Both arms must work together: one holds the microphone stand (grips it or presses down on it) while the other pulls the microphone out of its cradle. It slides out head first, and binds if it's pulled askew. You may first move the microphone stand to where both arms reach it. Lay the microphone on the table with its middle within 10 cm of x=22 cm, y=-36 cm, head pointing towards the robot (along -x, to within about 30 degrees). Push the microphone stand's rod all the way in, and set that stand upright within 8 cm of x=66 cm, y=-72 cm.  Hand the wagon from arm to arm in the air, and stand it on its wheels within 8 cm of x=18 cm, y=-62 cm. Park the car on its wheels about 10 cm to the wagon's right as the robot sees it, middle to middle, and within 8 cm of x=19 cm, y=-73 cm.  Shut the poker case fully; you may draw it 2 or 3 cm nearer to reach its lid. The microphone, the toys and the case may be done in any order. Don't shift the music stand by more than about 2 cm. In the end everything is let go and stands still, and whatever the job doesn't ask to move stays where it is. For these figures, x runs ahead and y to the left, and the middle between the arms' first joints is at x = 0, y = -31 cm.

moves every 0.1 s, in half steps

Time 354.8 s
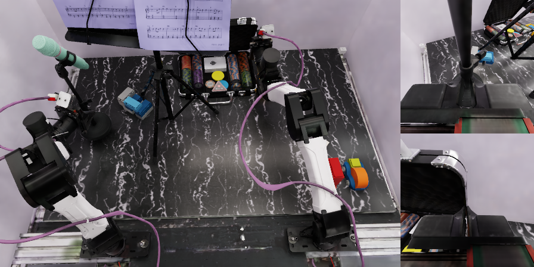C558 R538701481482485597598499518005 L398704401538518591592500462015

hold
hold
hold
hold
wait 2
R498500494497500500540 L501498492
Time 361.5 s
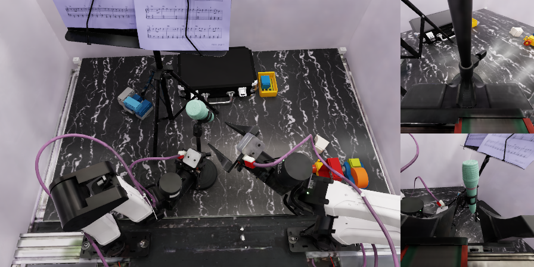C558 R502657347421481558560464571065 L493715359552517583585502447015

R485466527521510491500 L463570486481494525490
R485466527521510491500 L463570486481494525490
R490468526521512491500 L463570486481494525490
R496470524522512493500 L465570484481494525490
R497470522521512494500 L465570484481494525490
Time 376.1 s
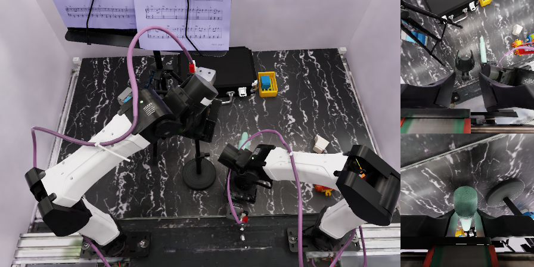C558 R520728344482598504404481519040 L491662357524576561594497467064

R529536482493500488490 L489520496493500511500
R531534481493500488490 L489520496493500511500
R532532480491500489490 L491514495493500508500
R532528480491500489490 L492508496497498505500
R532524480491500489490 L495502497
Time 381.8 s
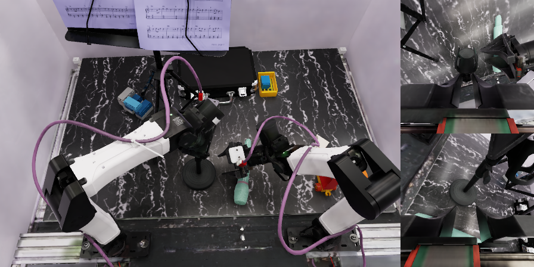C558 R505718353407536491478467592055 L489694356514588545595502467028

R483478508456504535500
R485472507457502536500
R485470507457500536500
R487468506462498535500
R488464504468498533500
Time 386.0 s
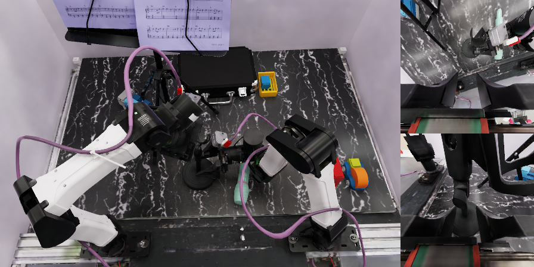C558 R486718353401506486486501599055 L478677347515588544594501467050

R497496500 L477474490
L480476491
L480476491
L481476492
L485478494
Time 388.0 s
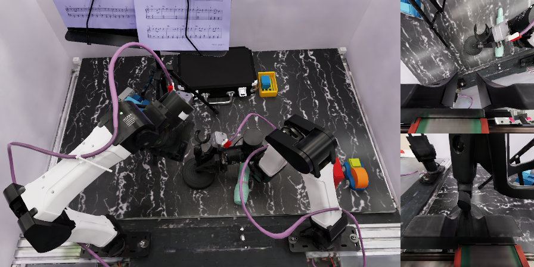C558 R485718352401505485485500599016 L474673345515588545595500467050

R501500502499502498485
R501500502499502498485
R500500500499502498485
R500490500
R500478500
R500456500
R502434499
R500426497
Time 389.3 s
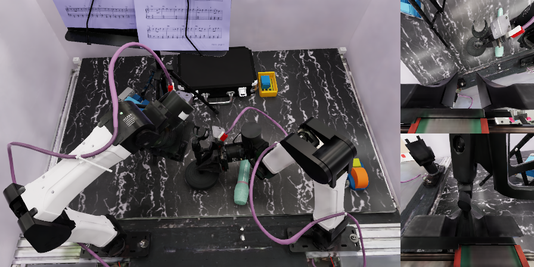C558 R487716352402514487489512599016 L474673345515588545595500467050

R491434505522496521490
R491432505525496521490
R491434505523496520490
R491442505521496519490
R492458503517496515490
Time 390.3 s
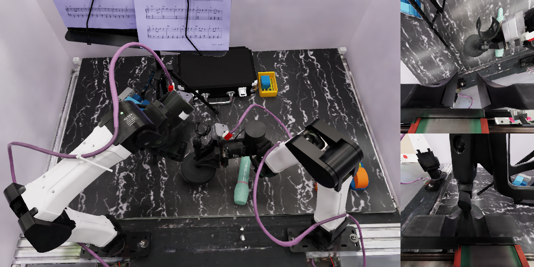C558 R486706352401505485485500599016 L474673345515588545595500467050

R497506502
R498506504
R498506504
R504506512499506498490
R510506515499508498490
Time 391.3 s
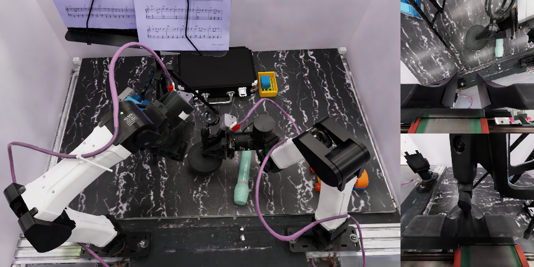C558 R492704362400505498498499600016 L474673346515588545595500467050

R576484560496538498490
R574490559495538497490
R574496559492540496490
R574496559492540496490
R574494559492540496490
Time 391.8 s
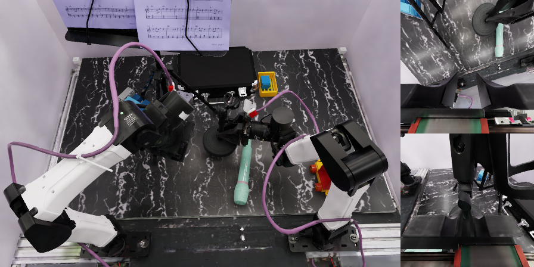C558 R503700374402504518518498598016 L474673346515588545595500467050

R576492560493540498490
R577492562493540498490
R576494560493538498490
R577496562493538498490
R575494563494534499490
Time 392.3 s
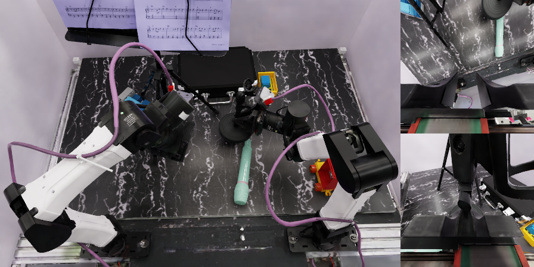C558 R518699388409506541541501591016 L474673345515588545595500467050

R573492567497532500490
R571486571500530500490
R570486575502528499490
R571492577500528500490
R571504577497528500490
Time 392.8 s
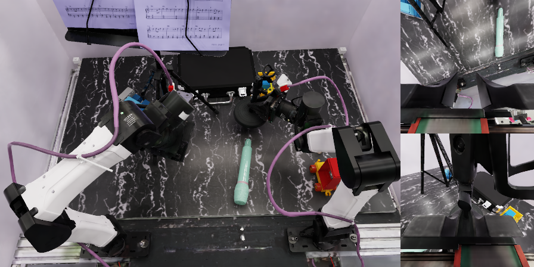C558 R531695401417504555555499583016 L474673345515588545595500467050

R571514574494528499490
R573514573494528499490
R573508573496528498490
R575504576497528500490
R575502576497528500490
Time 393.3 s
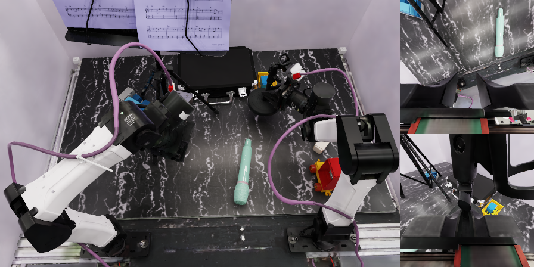C558 R543696414426505567567500574016 L474673345515588545595500467050

R575504576497528500490
R575506576497528500490
R574506574497528500490
R577506574497528500490
R578504573497530500490
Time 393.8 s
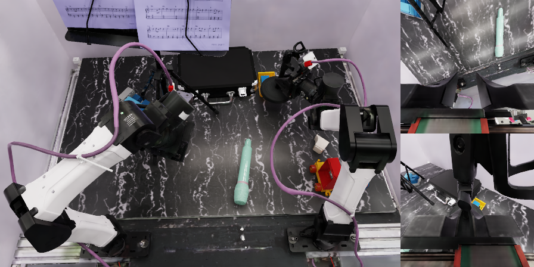C558 R556697428436506577577501564016 L474673345515588545595500467050

R578502573497530500490
R578502573497530500490
R578504573498530501490
R578508573498532501490
R580516572498534501490
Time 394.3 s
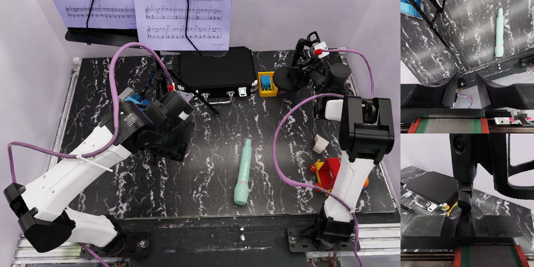C558 R567698440447506585585501553016 L474673345515588545595500467050

R581520571499534498490
R581520571500536500490
R584518571500536500490
R584514571502536499490
R584512571503536500490
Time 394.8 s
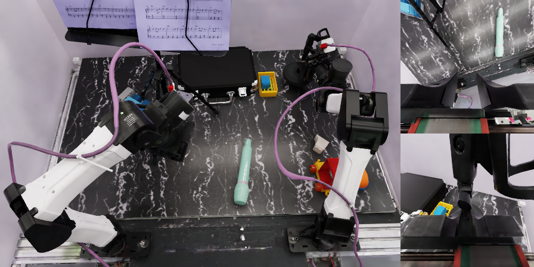C558 R581705454465509593594502535016 L474673345515588545595500467050

R583510570504536499490
R582512565504536499490
R572522555504532499490
R562528546504528499490
R546518530504520499490
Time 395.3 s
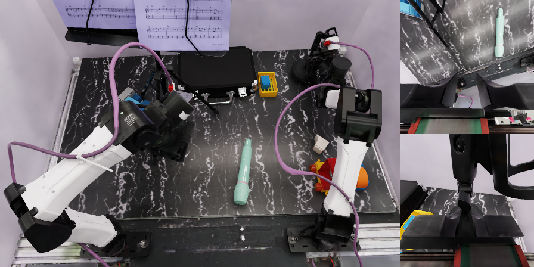C558 R591713464479509597598502521016 L474673345515588545595500467050

R532514518506514498490
R524504511509510498490
R520496512510508497490
R519500511509508498490
R518506506506508498490
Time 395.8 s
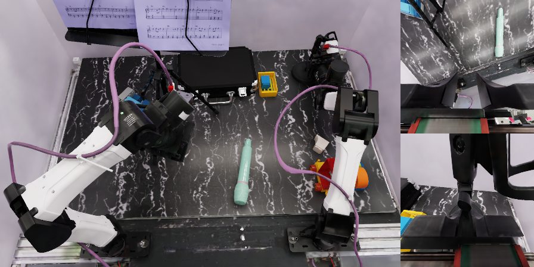C558 R593718466482509598598502518016 L474673345515588545595500467050

R518510504502508499490
R517516502500508500490
R517522502500508500490
R516522500497508500490
R516526500496506501490
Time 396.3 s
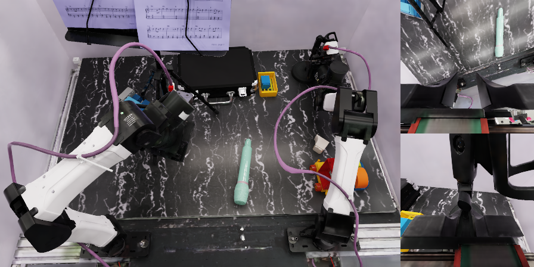C558 R593718466482507598598501518016 L474673345515588545595500467050

R516530498493506501490
R515530496493506501490
R515530496493506501490
R515530496493506501490
R515530496493506501490
R515530496493506501490
R515530496493506501490
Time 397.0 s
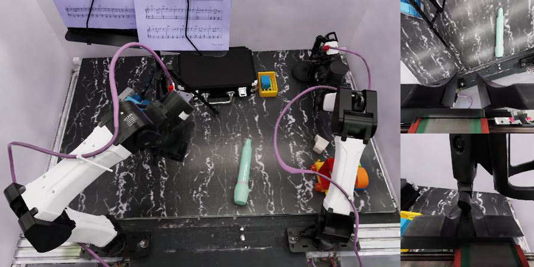C558 R593718467482506598598501518016 L474673345515588545595500467050

R515528496491506502490
R513528494491506502490
R512528496491506502490
R511528494491506502490
R511528494491504502490
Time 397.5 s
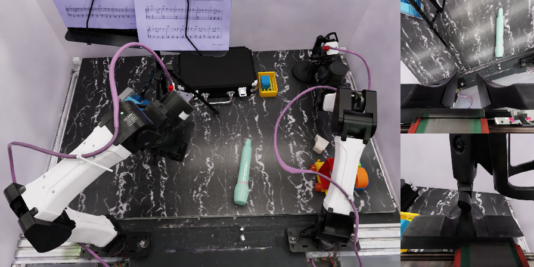C558 R594718467484506599599500516016 L474673345515588545595500467050

R508526494491504502490
R505526493491502502490
R503526495491502502490
R502526493491502502490
R502524493491502502490
R502524493491502502490
R501524494491500502490
R501524494491500502490
R501524494491500502490
R501522494491500502490
R501522494491500502490
R501522494493500501490
R501518494493500501490
R501518494494500502490
R500508497497500500540
R502496499502500499540
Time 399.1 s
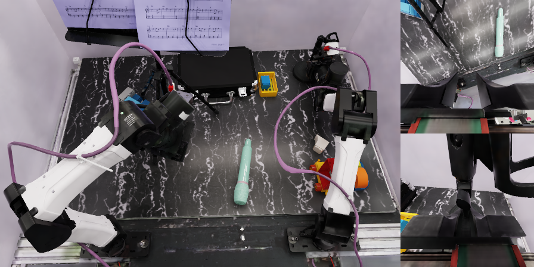C558 R596722466486510599599502514035 L474673345515588545595500467050

R500492500503500500535
R486458508516496498500
R473438508522492495500
R474438503522490495500
R476434489522490495500
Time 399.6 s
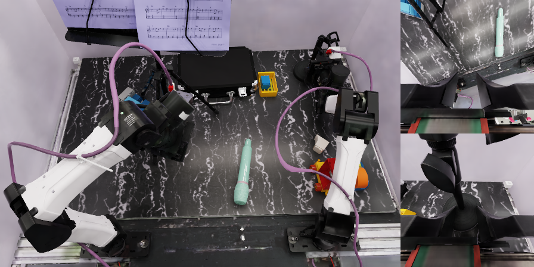C558 R599726465489515598599504510055 L474673345515588545595500467050

R476432476521490494500
R477428462519490492500
R479422461519490492500
R477420467521488491500
R472418484524488491500
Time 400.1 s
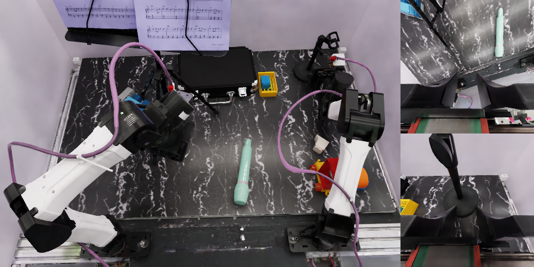C558 R601727456491517598600505508055 L474673345515588545595500467050

R470414491524486491500
R468410495525486490500
R468408492525486490500
R469406494528486490500
R469404499528484490500
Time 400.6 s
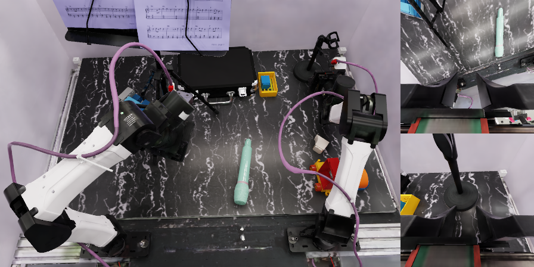C558 R601728452492519598600506507055 L474673345515588545595500467050

R470402501530484489500
R469400499530484489500
R468398502530484489500
R466388512534484488500
R466378519536484487500
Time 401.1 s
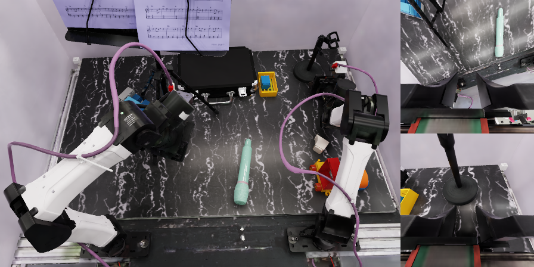C558 R601730449492522597600507506055 L474673345515588545595500467050

R466378522537484489500
R466378522537484489500
R466378522537484489500
R469382522536484487500
R476398519533488490500
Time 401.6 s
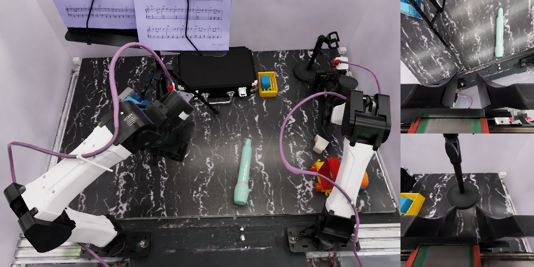C558 R600722450489516598599505510055 L474673345515588545595500467050

R484426515527492492500
R487460510518496494500
R492484506510498497500
R498494504506500498500
R504502502
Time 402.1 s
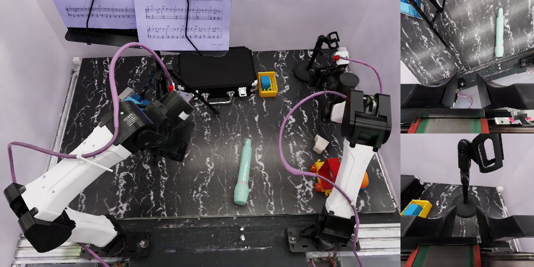C558 R598714452486506599599500514055 L474673345515588545595500467050

R506508501
R506512501
R504514499
R504514499
R504514499
R504514499
R504514499
R504514499
R503514500
R503512500
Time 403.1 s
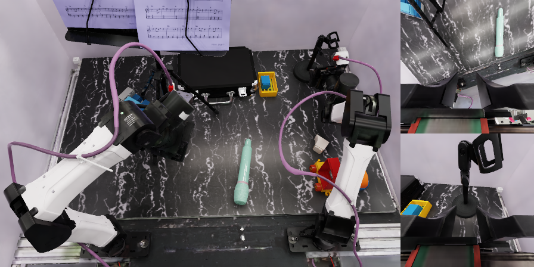C558 R598714452486505599599500514055 L474673345515588545595500467050

R500508500
hold
hold
hold
hold
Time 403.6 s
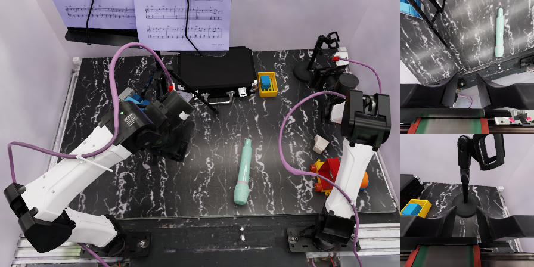C558 R598715452486506599599501514055 L474673345515588545595500467050

hold
hold
hold
hold
hold
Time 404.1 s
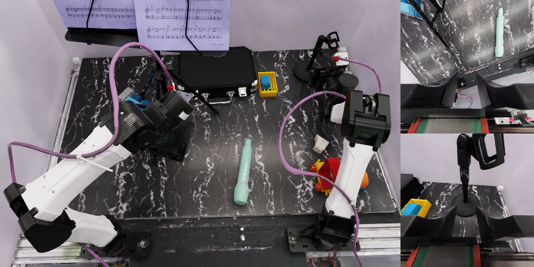C558 R598716452486507599599501514055 L474673345515588545595500467050

R501496502
R501496502
R501496502
R500496500
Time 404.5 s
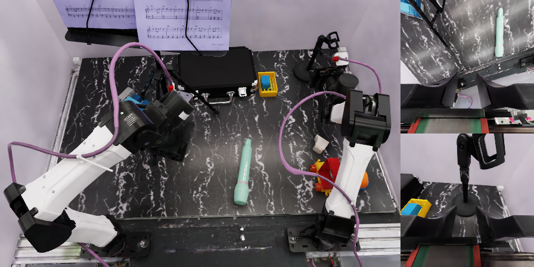C558 R598716452486507599599501514055 L474673345515588545595500467050

done
